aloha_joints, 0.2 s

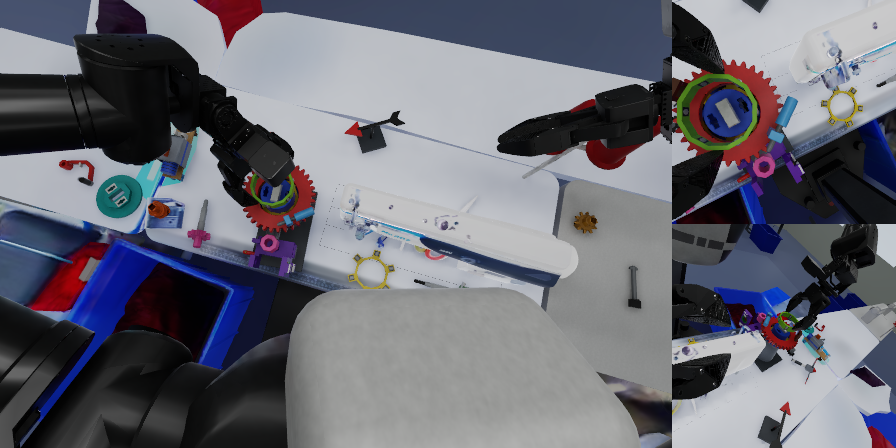R joints 96 -126 -118 -91 -63 73 73, 432 -142 395, -21 81 -55, 76 -22 -61, 32. L joints -151 61 -163 -131 33 14 -53, 321 233 229, -11 -23 -97, -89 45 -1, 85. Camera 149 58 863, 20 5 -98, 24 -97 0
[-2.644, 1.063, -2.851, -2.280, 0.572, 0.249, -0.930, 0.92, 1.676, -2.200, -2.067, -1.582, -1.106, 1.277, 1.271, 0.34]

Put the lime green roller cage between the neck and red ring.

[-2.583, 1.050, -2.845, -2.267, 0.560, 0.246, -0.892, 0.77, 1.676, -2.200, -2.067, -1.582, -1.106, 1.277, 1.271, 0.35]
